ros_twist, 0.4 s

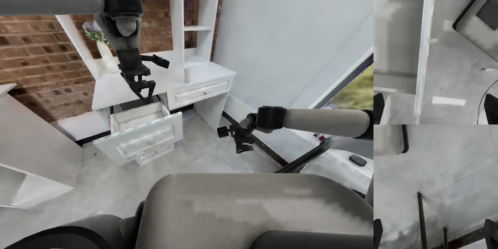R 355 -186 -115, 2 -1 -100, 100 -3 2, 90. L 388 214 133, 0 0 -100, -81 -58 0, 89. Base. Camera 62 59 325, 69 0 -72, 0 -100 0

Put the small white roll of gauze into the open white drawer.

right_twist: {linear: {x: 0.000, y: 0.000, z: 0.000}, angular: {x: 0.00, y: 0.00, z: 0.00}}
right_gripper: {position: 0.089}
left_twist: {linear: {x: 0.000, y: 0.000, z: 0.000}, angular: {x: 0.00, y: 0.00, z: 0.00}}
left_gripper: {position: 0.090}
cmd_vel: {linear: {x: 0.047, y: -0.008}, angular: {z: -0.032}}
